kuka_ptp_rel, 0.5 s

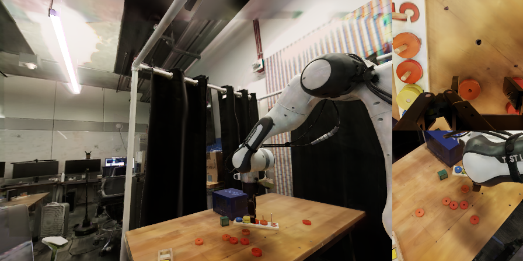R joints -6 6 2 -128 1 134 -48, 530 -32 70, -2 1 -100, -69 72 2, 54. Camera -84 503 379, 90 -40 14, -40 -92 -5

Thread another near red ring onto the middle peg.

PTP_REL {A1 2.32, A2 -6.16, A3 2.36, A4 -8.97, A5 0.71, A6 3.09, A7 4.16}
GRIP(53.6)
